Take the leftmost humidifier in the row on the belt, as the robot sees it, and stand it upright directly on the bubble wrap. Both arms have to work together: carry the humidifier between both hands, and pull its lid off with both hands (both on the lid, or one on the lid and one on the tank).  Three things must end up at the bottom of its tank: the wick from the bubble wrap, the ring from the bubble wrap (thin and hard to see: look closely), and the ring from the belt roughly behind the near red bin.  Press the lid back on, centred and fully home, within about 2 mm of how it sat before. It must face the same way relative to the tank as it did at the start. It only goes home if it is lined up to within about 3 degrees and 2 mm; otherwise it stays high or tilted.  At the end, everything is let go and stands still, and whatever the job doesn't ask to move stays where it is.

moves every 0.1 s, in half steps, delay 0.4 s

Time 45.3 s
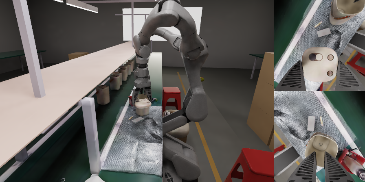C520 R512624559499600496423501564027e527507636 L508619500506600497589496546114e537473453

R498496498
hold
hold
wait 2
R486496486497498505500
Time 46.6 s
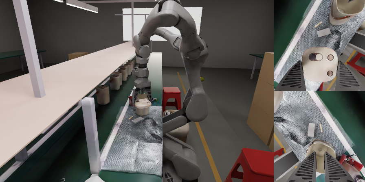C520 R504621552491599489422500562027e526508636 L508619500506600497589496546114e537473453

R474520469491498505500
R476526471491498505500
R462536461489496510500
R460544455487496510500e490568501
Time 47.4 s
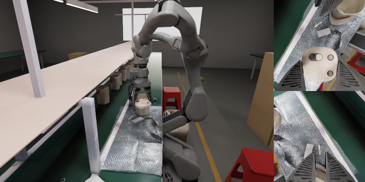C520 R487628534477593472418497557032e523521635 L508619500506600497589496546114e537473453

R483540476492498503500
R485542478492498503500
R472550470489496508500
R469560464487496506500
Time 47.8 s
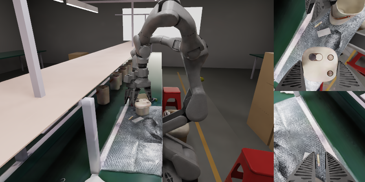C520 R480635528473589464417497555032e522530635 L508619500506600497589496546114e537473453

R485542476492498503500
R485544478494498503500e505552493
R474552471491496507500e507564491
R476562469489496506500
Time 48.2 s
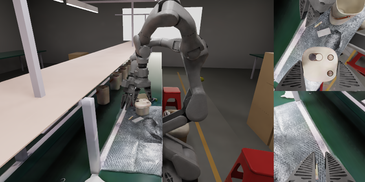C520 R474642522470585457416498554032e522539635 L508619500506600497589496546114e537473453

R489544477492498503500
R489538481494498503500
R487536482494498503500
R490536485494498503500
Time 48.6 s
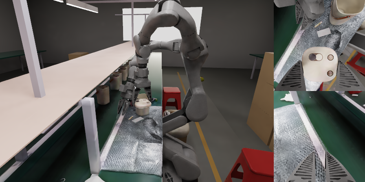C520 R469650517467581451415497552032e523548633 L508619500506600497589496546114e537473453

R494530487
R496526488496498501500
R499518492
R499518496
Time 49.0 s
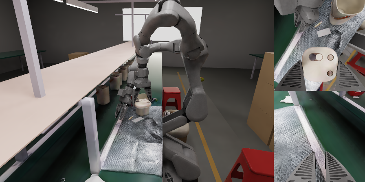C520 R465655513465578447414497552032e523554631 L508619500506600497589496546114e537473453

R499516496500498502500
R499516494
R501518496498498500500e508522499
R499518494e508522499
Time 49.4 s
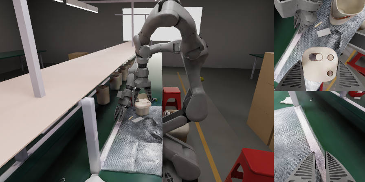C520 R464657512465576446414498551032e524557630 L508619500506600497589496546114e537473453

R500520498498500500500
R502514500
R504506497
R504506499
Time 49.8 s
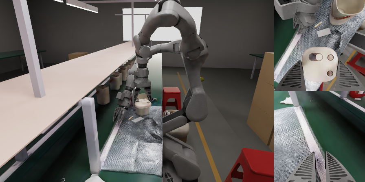C520 R463659510465575444414497551032e524559629 L508619500506600497589496546114e537473453

R504506501
R504504501
R502504502
R504504499
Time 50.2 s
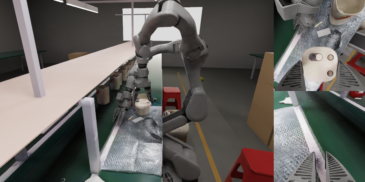C520 R463660510465575444414497551032e525561629 L508619500506600497589496546114e537473453

R502504500
hold
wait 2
R500508502500500500495
R500512502500500500495
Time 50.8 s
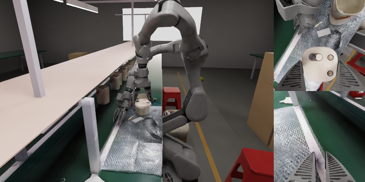C520 R463661510465575444414497550032e525561629 L508619500506600497589496546114e537473453

R502512502
R502510502
R505510503
R503508504
R503506506
R503506508
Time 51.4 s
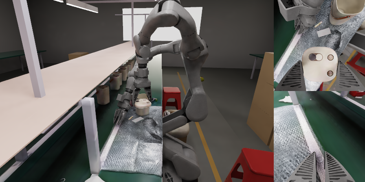C520 R463663511465575444414497550027e525562629 L508619500506600497589496546114e537473453

R503506508
R503506506
R503506506
R503504506
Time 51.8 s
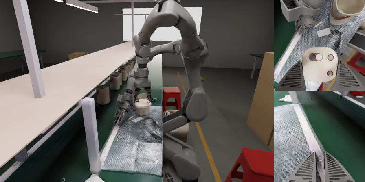C520 R464664511465575444414497550027e526562629 L508619500506600497589496546114e537473453

R503504506
R503506506
R503504506
R503504504
R503504504
R503504504
R503504504
R503504504
R503504504
R503504504
R503504504
R503504504
R503504504502500500495
R503504504502500500495
R503504504502500500495
R499504506502500500495
R499504506502500500495
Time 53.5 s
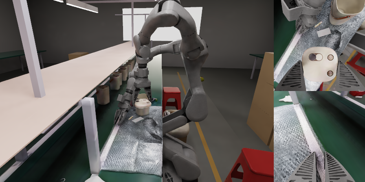C520 R464664511465574443414497550026e526563630 L508619500506600497589496546114e537473453

R499504506502500500495
R497504506502502500495
R497504506502502500495
R497504506502500500495
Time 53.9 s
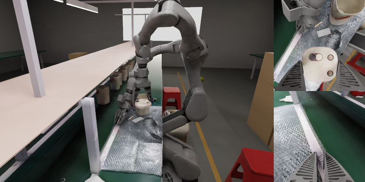C520 R464664511465574443413498550018e526563630 L508619500506600497589496546114e537473453

R497498508502502500495
R497498506502502500495
R497498506
R497498505
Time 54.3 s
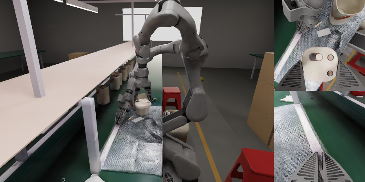C520 R465664511465575443413498550014e526563630 L508619500506600497589496546114e537473453

R497498505
R499488510
R504478516
R509462521
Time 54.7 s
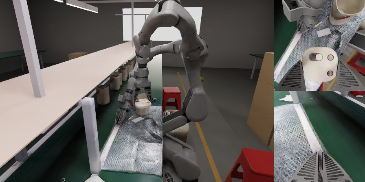C520 R465664511465575444414497550011e526562631 L508619500506600497589496546114e537473453

R511450525
R507454521
R504462516
R501476508e508496517
R496486501e505502509
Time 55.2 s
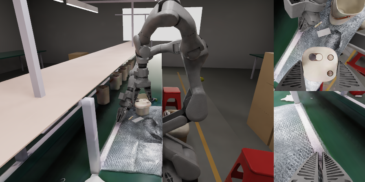C520 R468659516466576445414498550011e527559634 L508619500506600497589496546114e537473453

R495492497
R497494494
R497492492
R497492492
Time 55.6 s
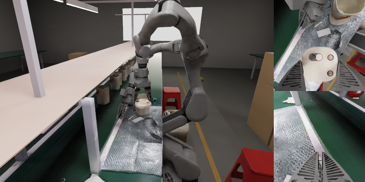C520 R469655519465576445414498551011e528556638 L508619500506600497589496546114e537473453

R497494494
R499496496
R499496496
R498498498
hold
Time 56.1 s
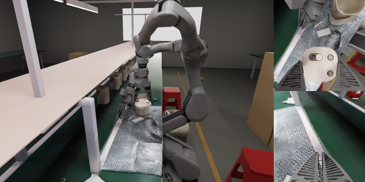C520 R468655519465576445414497551011e528557638 L508619500506600497589496546114e537473453

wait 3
R507488507502500500500
R514474514506498497500
R530446530513498492500
R538424545519498489500
R545414552521498489500
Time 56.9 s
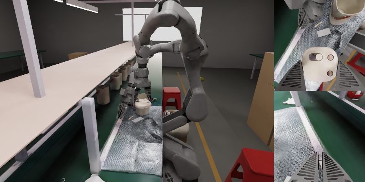C520 R469654518465575444414497551011e528556639 L508619500506600497589496546114e537473453

R544412557523498489500e493432509
R548414558523496489500e494434503
R557424563525496489500
R557426565527496488500
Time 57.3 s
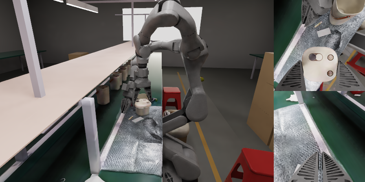C520 R477642525472583452413499550011e526545641 L508619500506600497589496546114e537473453

R557426563527496488500
R552442558523496489500
R546458554521496491500
R545470552521498491500
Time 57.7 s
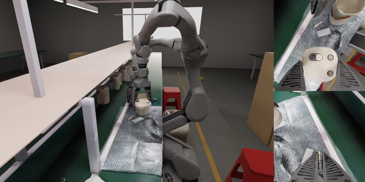C520 R489628537482592466412500548011e525531641 L508619500506600497589496546114e537473453

R545482546519498491500
R538492541517498494500
R533498536515498494500
R528498528511498494500
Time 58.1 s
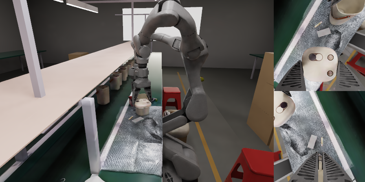C520 R500620547490597480411501546011e525519638 L508619500506600497589496546114e537473453

R523498523509498495500
R517500520508498497500
R514502516506500497500e505472491
R516504514e505472491
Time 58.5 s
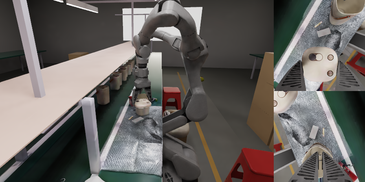C520 R507620553494599489411500546011e525513636 L508619500506600497589496546114e537473453

R507500507504498499500
R505502509
R508504511506500497500
R510504515
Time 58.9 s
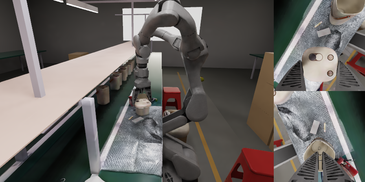C520 R510621556497600492411501546011e525510634 L508619500506600497589496546114e537473453

R510500511
R507500507e503482495
R505500505e503482494
R498496502
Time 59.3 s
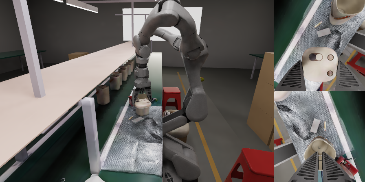C520 R511622557498600494411500545011e525508633 L508619500506600497589496546114e537473453

hold
hold
hold
hold
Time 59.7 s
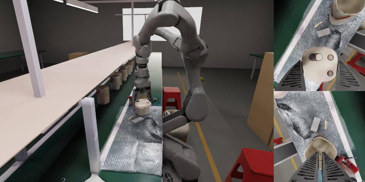C520 R512622558498600495411501545011e525506633 L508619500506600497589496546114e537473453

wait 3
R500516500
R500532500
R502558500
R504572499
R506560497
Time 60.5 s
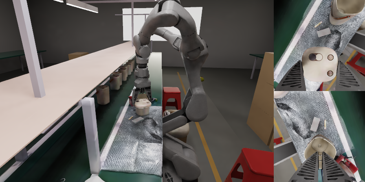C520 R511622558498600495411500545011e525507633 L508619500506600497589496546114e537473453

R506560497
R502570500
R504562499
R504562497
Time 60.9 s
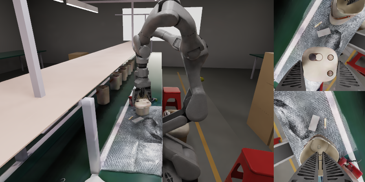C520 R512633558498600495411500545011e523514633 L508619500506600497589496546114e537473453

R500570498
R504556497
R506544497
R500542498
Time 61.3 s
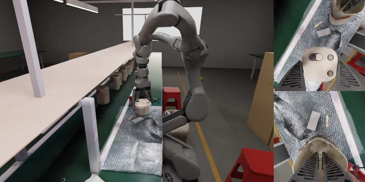C520 R512645559498600495411500545011e521521632 L508619500506600497589496546114e537473453

R500542498
R502536498e497540496
R504522497e500528500
R502510498
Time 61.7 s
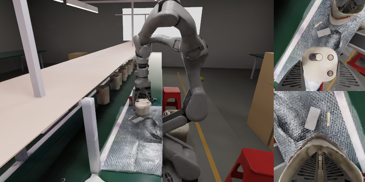C520 R512655559498600495411500545011e520528632 L508619500506600497589496546114e537473453

R498502498500500500517
R498502500500498500517
R500500498500498500512
hold
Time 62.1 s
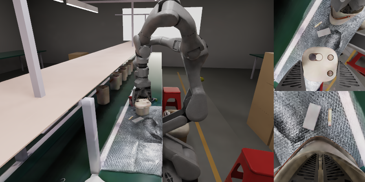C520 R512659558498600495411501545011e520533632 L508619500506600497589496546114e537473453

hold
hold
hold
R500486500
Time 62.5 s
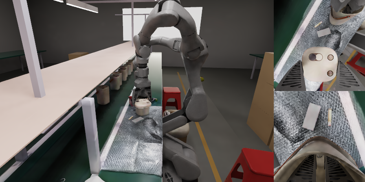C520 R512659558498600495411500545027e520533631 L508619500506600497589496546114e537473453

R500472500
R498438502
R496412503
R490398503
R490394503e514436510
R492396503e515438508
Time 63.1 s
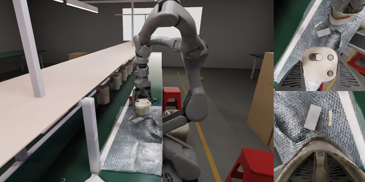C520 R513654558499600495411502545027e520529632 L508619500506600497589496546114e537473453

R493402505
R492426503
R492448503
R496474503
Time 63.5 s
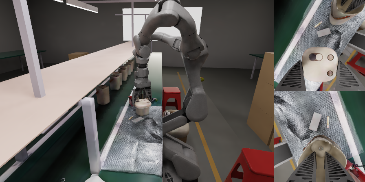C520 R513634558499600495411502545027e522518633 L508619500506600497589496546114e537473453

R496488501
R500496500
hold
hold
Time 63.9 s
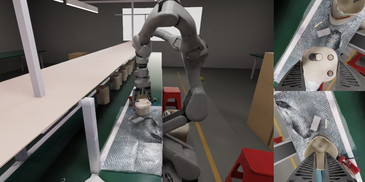C520 R512624558499600495410501544027e524510634 L508619500506600497589496546114e537473453

hold
hold
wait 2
R490496485
R482492472
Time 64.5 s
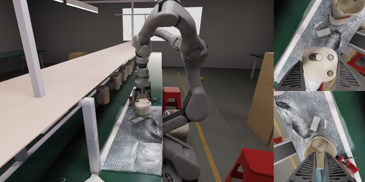C520 R512623558498600495410500544027e524509633 L508619500506600497589496546114e537473453

R468496454
R462502445500500502500
R464506442e479496434
R466522446500500500505e480508438
R455538454500500502505
R460548455
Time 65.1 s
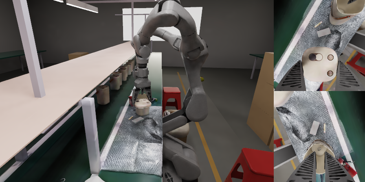C520 R507622552497600495411500545027e522509627 L508619500506600497589496546114e537473453

R469558466
R474568473
R479574479e488546467
R484576486e492544473
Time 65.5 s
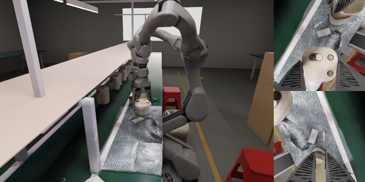C520 R498627541497600495411500546031e517513615 L508619500506600497589496546114e537473453

R482574486
R486574490
R493550493
R495542497498500500500
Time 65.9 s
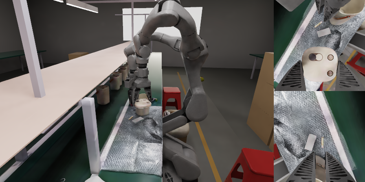C520 R493640536497600495411500545031e515522609 L508619500506600497589496546114e537473453

R492542499
R494542499
R494534499
R496530499
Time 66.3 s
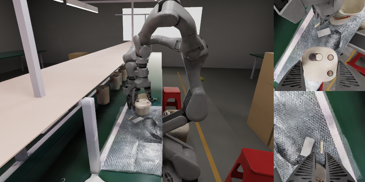C520 R491650535497600494411500545031e514530606 L508619500506600497589496546114e537473453

R498520500
R498516500e499500494
R496516501e499500494
R490512497
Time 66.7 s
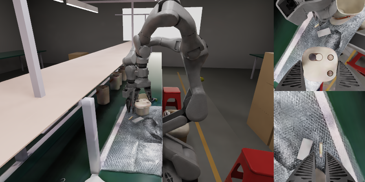C520 R490656535497600494411500545031e514534605 L508619500506600497589496546114e537473453

R490514499
R496518501
R498518500
R498512500
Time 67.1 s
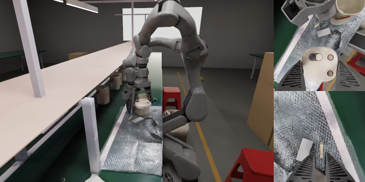C520 R490658535498600494411501545031e514534605 L508619500506600497589496546114e537473453

R498508500
R496506501
R496506501
hold
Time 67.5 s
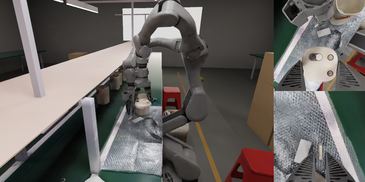C520 R489660535497600494411500545031e514536604 L508619500506600497589496546114e537473453

hold
hold
hold
R500510502
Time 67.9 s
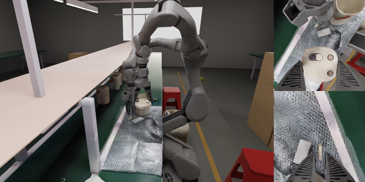C520 R489661535497600494411500545031e514536604 L508619500506600497589496546114e537473453

R500518502
R502524500
R502526500
R502522500
R502516500
R500508498
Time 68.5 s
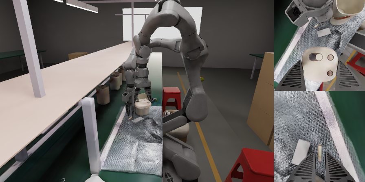C520 R489663535497600494411500545031e514538604 L508619500506600497589496546114e537473453

hold
R500500500500498500495
R502500500500498500495
R502500500500500500495
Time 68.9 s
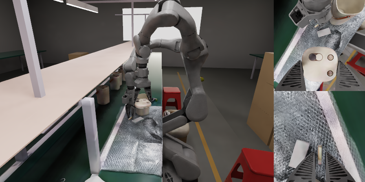C520 R489667535497600494411500545031e514540603 L508619500506600497589496546114e537473453

R500500500500500500495
R502500500500500500495
R502500500500500500495
R502500500500500500495
